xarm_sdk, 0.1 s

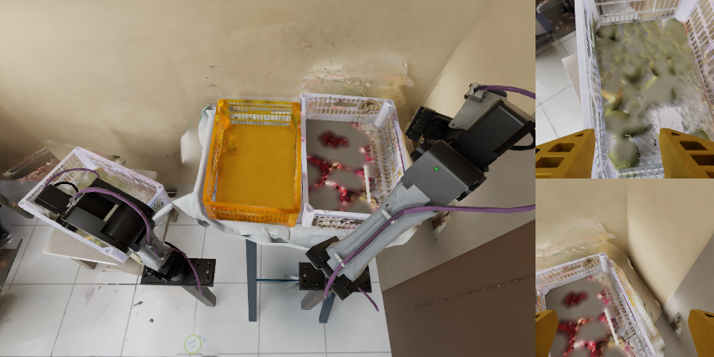R 196 -375 472, 80 -38 -45, -43 -90 -1, 93. L 156 555 51, 33 52 -78, 85 -53 0, 43. Camera -192 -23 933, 49 0 -87, 3 -100 2
right.set_servo_cartesian([195.6, -374.9, 472.2, -178.7, -62.9, -26.9])
right.set_gripper_position(850)
left.set_servo_cartesian([155.7, 554.7, 51.5, 179.7, -38.3, 58.0])
left.set_gripper_position(392)

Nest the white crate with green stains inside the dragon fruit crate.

right.set_servo_cartesian([196.4, -366.7, 494.6, -179.9, -68.0, -23.9])
left.set_servo_cartesian([144.7, 604.8, 24.3, 179.7, -45.0, 64.3])
left.set_gripper_position(382)
